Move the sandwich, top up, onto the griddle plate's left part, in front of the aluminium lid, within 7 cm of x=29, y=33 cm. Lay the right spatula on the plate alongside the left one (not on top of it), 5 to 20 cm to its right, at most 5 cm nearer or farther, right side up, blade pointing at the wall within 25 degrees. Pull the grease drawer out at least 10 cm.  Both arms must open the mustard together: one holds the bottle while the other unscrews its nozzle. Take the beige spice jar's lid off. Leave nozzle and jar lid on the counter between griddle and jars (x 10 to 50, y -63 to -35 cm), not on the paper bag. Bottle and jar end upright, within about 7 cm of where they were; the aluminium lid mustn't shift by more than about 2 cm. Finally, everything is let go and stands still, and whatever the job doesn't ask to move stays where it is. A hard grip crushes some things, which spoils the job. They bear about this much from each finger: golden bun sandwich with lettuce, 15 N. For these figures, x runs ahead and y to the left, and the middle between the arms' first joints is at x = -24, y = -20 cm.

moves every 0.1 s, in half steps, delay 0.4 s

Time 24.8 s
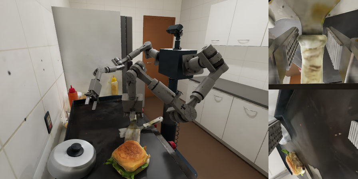C520 R427604446493562422525577559078e467557575 L500608417503591541400501505034e556574378

L498484510
L501494503
hold
hold
hold
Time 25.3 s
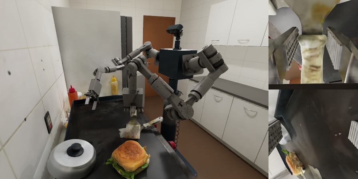C520 R427604446493562422525577559078e467557575 L500603420502593537400500505034e553572379

L500502504500506500490e495498502
L501502515497518503490e490494505
L502504530493536508490e481488510
L504506542490552511490e474484514
L505510551488562510490e468480518
L510512553488568510490e465478521
L515514552488574510490e466476524
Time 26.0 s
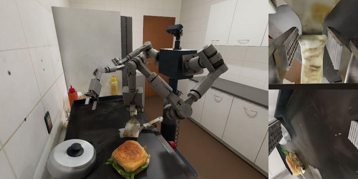C520 R427604446493562422525577559078e467557575 L500603422504594535401499516034e551571380

L516516549488576509490e465474526
L516516542488572504490e465474526
L518516532489564502490e470476523
L516514525491554501490e476480519
L515512518494540500490e482484515
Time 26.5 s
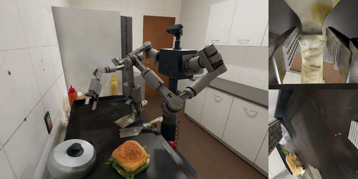C520 R427604446493562422525577559078e467557575 L503607436513598518436495576034e543565386

L509506510496524500490e490490509
L503502503498510499490e497496503
hold
hold
hold
